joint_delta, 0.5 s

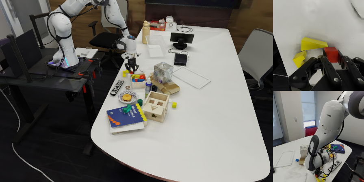R joints 44 54 -17 -118 54 164 80, 487 174 22, 0 0 -100, 99 -16 0, 30. Camera 752 -1228 955, -12 77 -63, 99 16 0

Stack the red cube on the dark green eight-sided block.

R541400431432444452493470
